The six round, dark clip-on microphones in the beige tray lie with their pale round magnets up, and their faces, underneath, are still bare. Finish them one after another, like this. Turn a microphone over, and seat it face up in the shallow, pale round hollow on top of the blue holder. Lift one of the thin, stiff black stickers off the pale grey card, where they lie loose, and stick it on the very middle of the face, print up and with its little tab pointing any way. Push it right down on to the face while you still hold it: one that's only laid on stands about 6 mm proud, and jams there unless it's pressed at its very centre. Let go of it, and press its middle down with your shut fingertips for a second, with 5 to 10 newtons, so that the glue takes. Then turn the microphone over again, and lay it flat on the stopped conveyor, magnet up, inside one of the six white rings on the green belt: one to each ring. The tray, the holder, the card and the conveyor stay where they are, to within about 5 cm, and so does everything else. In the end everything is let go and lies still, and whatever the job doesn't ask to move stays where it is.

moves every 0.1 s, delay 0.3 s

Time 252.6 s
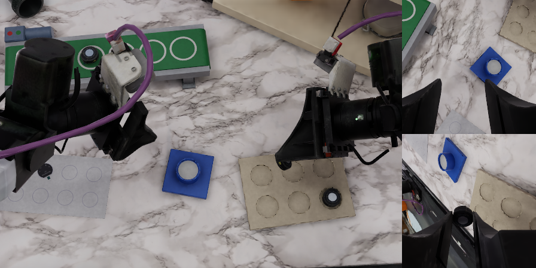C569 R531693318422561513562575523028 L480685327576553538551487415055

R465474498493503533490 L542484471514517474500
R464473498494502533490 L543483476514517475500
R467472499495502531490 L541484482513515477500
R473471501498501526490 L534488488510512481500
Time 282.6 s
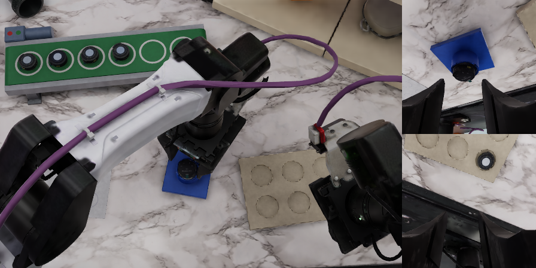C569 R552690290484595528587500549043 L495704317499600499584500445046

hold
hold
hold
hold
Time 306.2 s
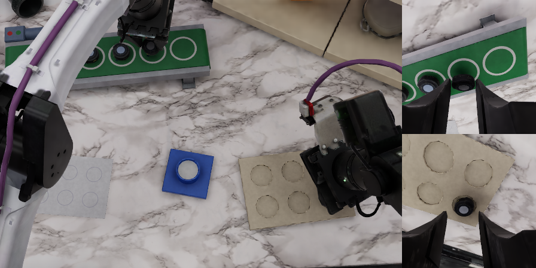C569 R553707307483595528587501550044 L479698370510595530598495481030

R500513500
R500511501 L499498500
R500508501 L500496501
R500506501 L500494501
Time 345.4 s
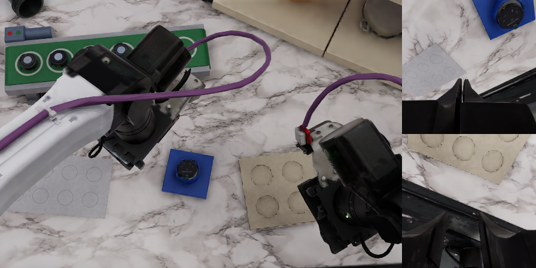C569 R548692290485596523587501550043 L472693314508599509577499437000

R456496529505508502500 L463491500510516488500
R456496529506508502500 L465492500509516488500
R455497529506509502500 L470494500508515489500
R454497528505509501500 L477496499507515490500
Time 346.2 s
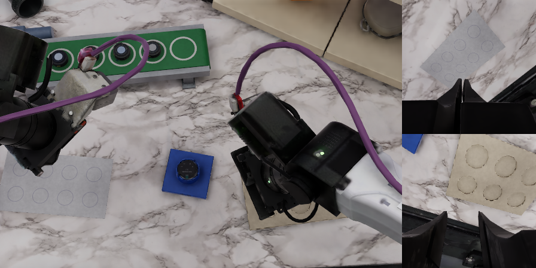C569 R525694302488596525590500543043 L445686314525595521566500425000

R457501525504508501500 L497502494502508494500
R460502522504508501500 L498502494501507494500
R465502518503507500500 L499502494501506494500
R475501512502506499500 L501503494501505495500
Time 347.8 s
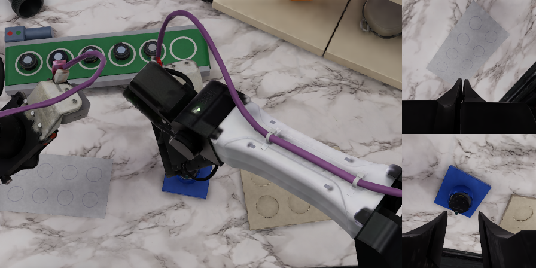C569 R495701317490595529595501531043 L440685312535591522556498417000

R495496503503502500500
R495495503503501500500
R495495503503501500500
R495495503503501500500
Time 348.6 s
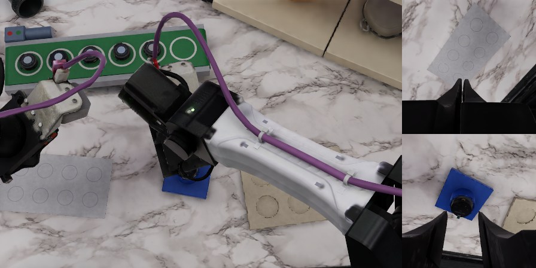C569 R494702317491595530595500530043 L440685313535591523556499417000

hold
hold
hold
R500504499
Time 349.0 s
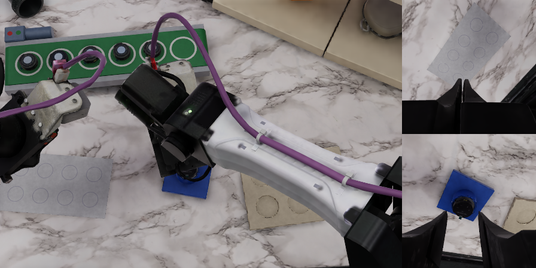C569 R494702318491595531596499530043 L440685313535591523556499417000

R501507499
R500509499
R500511499
R500514499
R501513499
R502513498
R502514498
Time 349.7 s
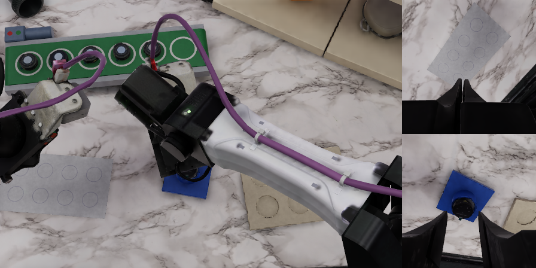C569 R494702318492595531596499530043 L440685313535591523556499417000

R502513498
R502512497
R503510497
R503509497
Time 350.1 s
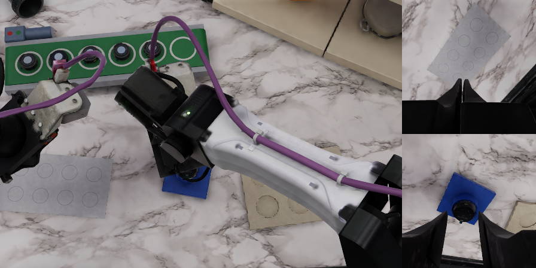C569 R493704318491595531596499530043 L440685313535591523556499417000

R503509497
R503508497
R503507497
R501504499
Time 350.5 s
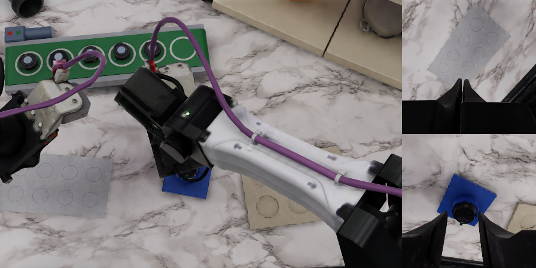C569 R493704318491595531596499530043 L440685313535591523556499417000

hold
hold
hold
hold
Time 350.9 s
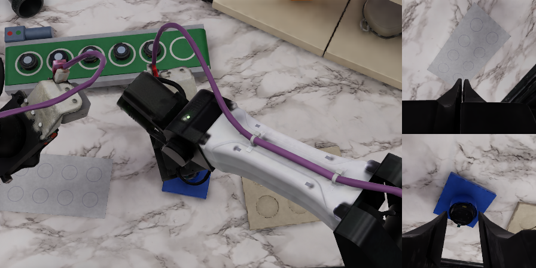C569 R494706317492595531596499530043 L440685313535591523556499417000

hold
R501500499500500500475 L500500500500500500540
R501500499500500500475 L500500500500499500540
R501500499500500500481 L500500500500499500540
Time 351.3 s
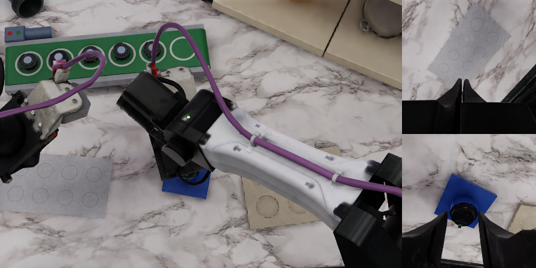C569 R494706318491595531596499530043 L440685313535591523556499417000

R501499499500500500489 L500500500500500500519
R501499499500500500489 L500500500500500500515
R501499499500500500489 L501499500500500500507
hold
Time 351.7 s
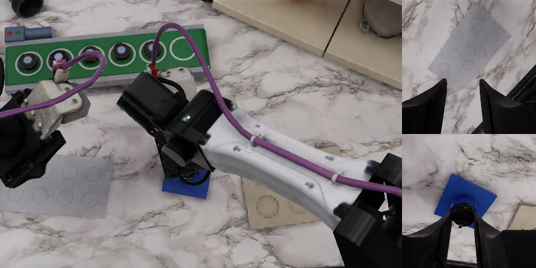C569 R494707318491595531596499529030 L440685313535591523556499417044

hold
hold
hold
hold
R500494500 L503499500500500498500
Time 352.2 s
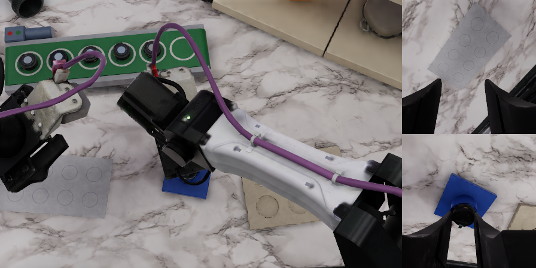C569 R494707318491595531596499529030 L440685313535591523556499417055

R499490501 L507499500501501496500
R499482501499500503490 L514498499502502493500
R500475501498501507490 L521497498503503490500
R500472501496501515490 L532496497505505484500
R501468501495502522490 L538497495506506480500
R501468503495502528490 L543498494507507478500
R497468506496502531490 L546497496507507477500
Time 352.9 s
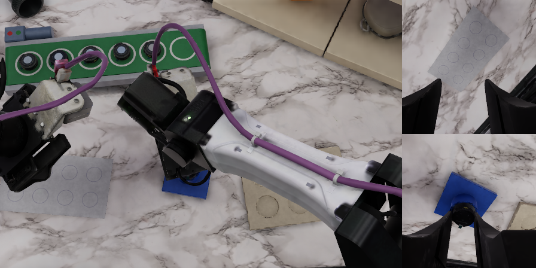C569 R494706317490595530595501530030 L442685313537590524555500416055

R491469507497501533490 L547495498508508476500
R488470506498501534490 L547494499508508475500
R487470506498501535490 L547493499508508475500
R488468507498501536490 L547492499508508474500
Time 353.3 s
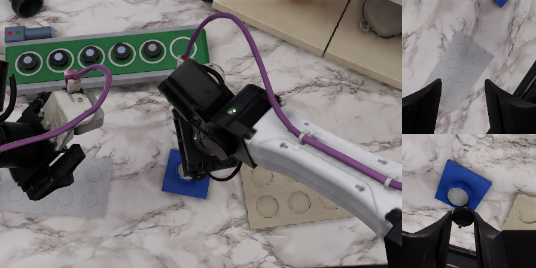C569 R498702315477594524595517526030 L450685311550582527550497414055

R488466508499500536490 L548491499508508474500
R489465509499500536490 L547490500509508474500
R489464508500500536490 L547488500509509474500
R490463507500499537490 L547487501510509474500
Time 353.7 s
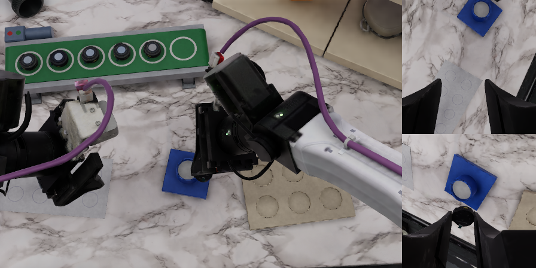C569 R500699314453586519588544518030 L463685310568568528543494410055

R492463506500499537490 L546485501510509474500
R494462506501499537490 L546485501511509474500
R495461506502499537490 L545485501510509475500
R496460506502499537490 L544487502510509475500
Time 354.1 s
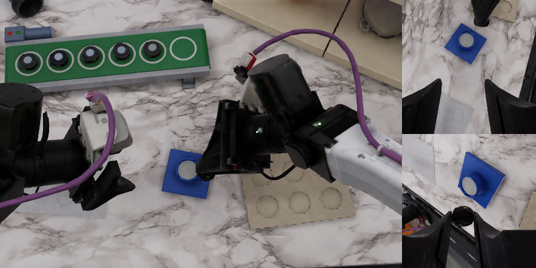C569 R502697314433572516574567510030 L475685310581552527536492407055

R497459506503498537490 L544486502511509475500
R499459506504498536490 L542484501512509475500
R497463506506497528490 L531481501511507480500
R499467505505497528490 L527479501511506481500
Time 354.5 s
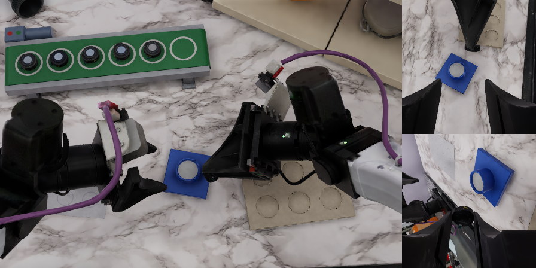C569 R504696313418556516557582502030 L486685310590536525529492405055

R501471504504497527490 L523478501511505482500
R503476503503497523490 L518485499508505485500
R506477503503498524490 L516491496506505488500
R506472503505498526490 L513489496507504488500
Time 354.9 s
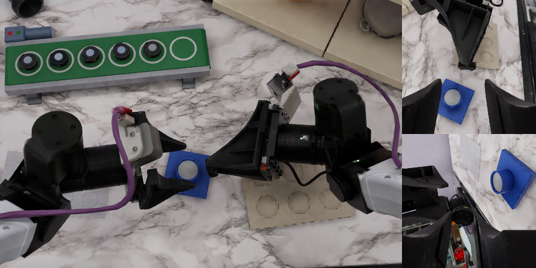C569 R504690313407531518531595498030 L497683311596517521522495403055

R505475502506498522490 L510489496506504490500
R504478501506497516490 L509492496505503493500
R502474502509497511490 L507493496504502495500
R501476502510497507490 L509493497503502496500
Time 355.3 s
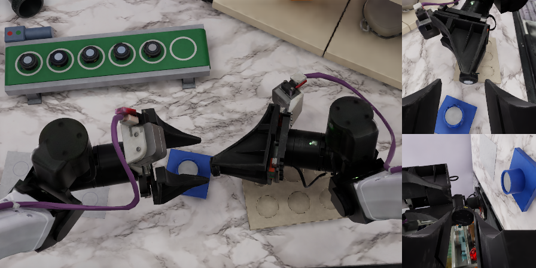C569 R506690313403514520513599491030 L502682312598507519519497402055

R502485502508498504490 L508496498502501498500
R502489502506498503490 L508497501
R502491503506498502490 L509495503502499498500
R501494503504499502490 L507495505502499498500
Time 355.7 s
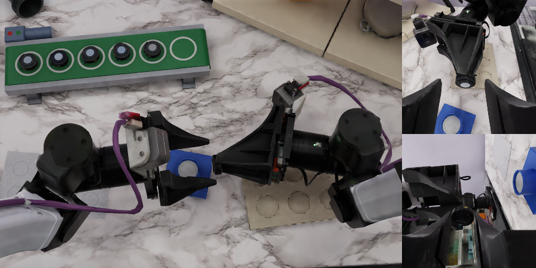C569 R506686313402505519504600492030 L504682311599503516516498401055

R499496503503499501490 L505496505502499498500
R498498504 L502496505502498498500
R499500504 L502495505502498498500
R499502502 L501495505502498498500
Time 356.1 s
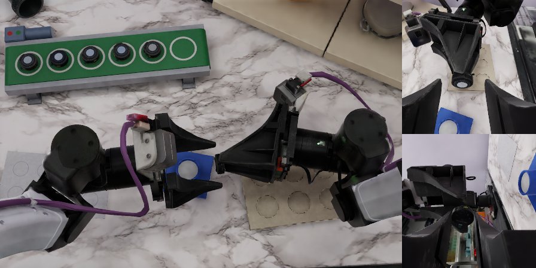C569 R507684313402502518501600497030 L506682310599503515515498401055

R500503501 L501495505502499498500
R500503501 L502495504502499498500
R500502500 L501496503
L501497501
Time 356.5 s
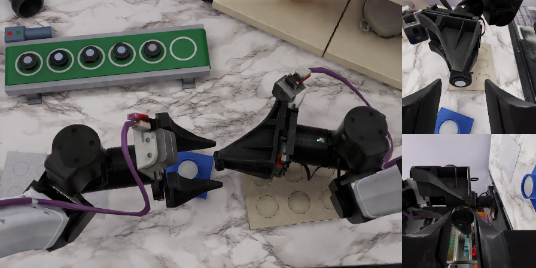C569 R507683314402501517500600499030 L506682310599503515515498401055

hold
hold
hold
hold
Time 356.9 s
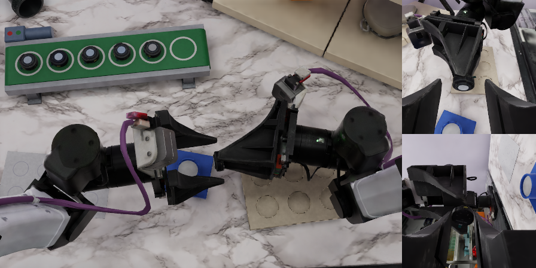C569 R507684314402501517501600498030 L507681311599501516516499401055

hold
L500501500500500500460
L500501500500500500460
L500501500500500500460
L500501500500500500473
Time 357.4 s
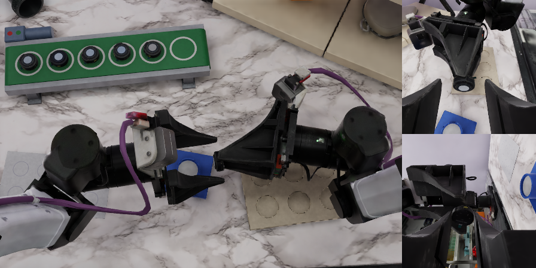C569 R507684314402501517501600498030 L507680311599501516516500401050

L500501500500500500473
L499501500500500500473
hold
hold
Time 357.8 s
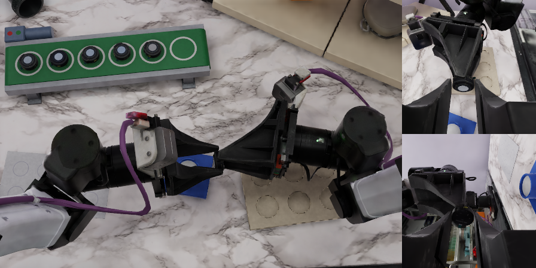C569 R507684314402501518501600497030 L507680311599501516516499401028

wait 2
R500500500500500500515
R500500500500500500515
R500500500500500500513
hold
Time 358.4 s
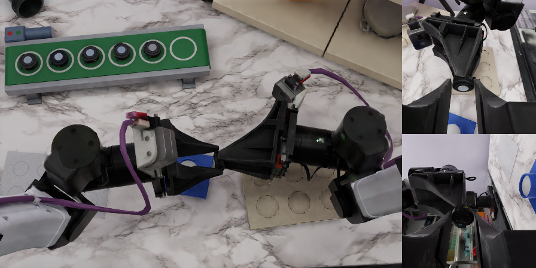C569 R507684314402501518501600497030 L507681311599501516516499401028

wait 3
R505500501
R509500501
R519500501502499494500 L496502503499500501490
R527500500504498488500 L493502508498499501490
R531500496507496482500 L490503516494493504490
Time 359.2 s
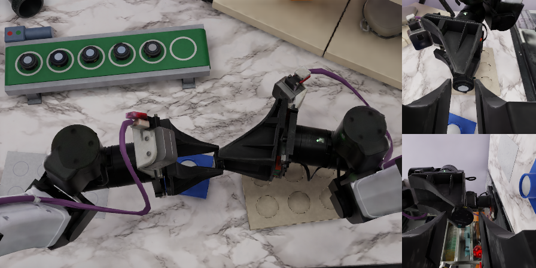C569 R507684314402501518501600497044 L507680311599500516516499401028

R531502493508493477500 L489504524489488507490
R527510490506492474500 L490504529485484509490
R527519487502491472500 L491498534484481509490
R528522482500491470500 L491498537483478509490
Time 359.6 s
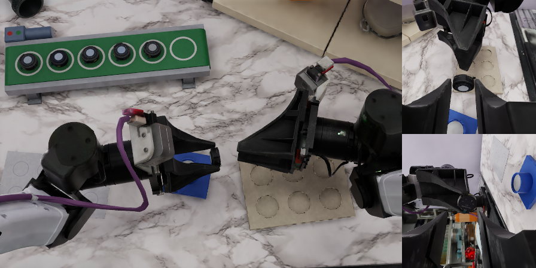C569 R514682316402508520508600502044 L506681313598501518518499402028

R530520480502492468500 L490502536480477509490
R530516479504492468500 L489505536479477510490
R529515478504492468500 L488505535479477510490
R527516477504492469500 L488502535480476510490
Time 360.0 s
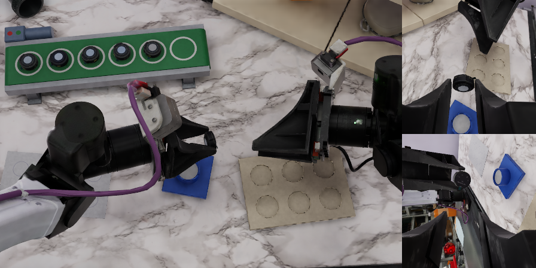C569 R521682317406529517531594513044 L504682321594513532533487407028

R526516479503493469500 L487502534480476510490
R525513482504493470500 L487504534480476510490
R524509485506493471500 L487506533479476510490
R521507486507493471500 L487511532478477511490
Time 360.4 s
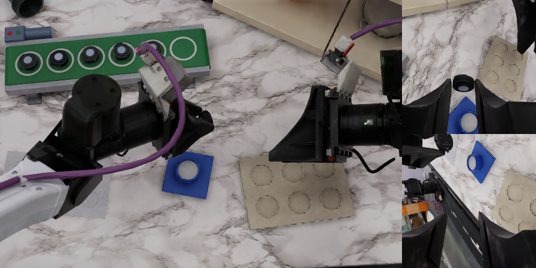C569 R529684314417553516555580523044 L502684331584528546553476419028

R521507486507493471500 L486514531477477511490
R521506487507494471500 L485514530478476511490
R521505489508494471500 L484512529479476511490
R521505490508494471500 L483511529479476511490
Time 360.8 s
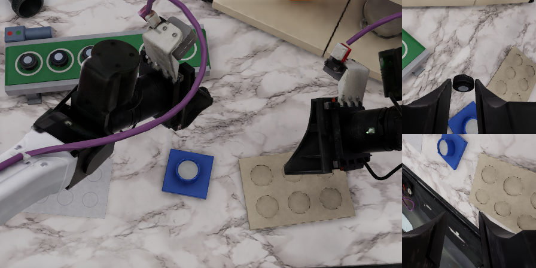C569 R535686311433572516573561531044 L501683341571543556569469435028

R521504491508495471500 L483510528479476511490
R521504493508495471500 L482511528479476511490
R521504494508496471500 L481512526479476511490
R520503495508496474500 L481513525478476511490
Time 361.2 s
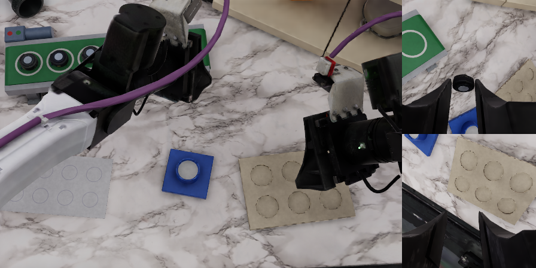C569 R540688307452586519583537541044 L500686350556558559583466455028

R519502496507497476500 L480513523478476512490
R515501497505499483500 L479513521478476512490
R511501498503500489500 L478513516479477511490
R508501498501500493500 L478512508482481510490
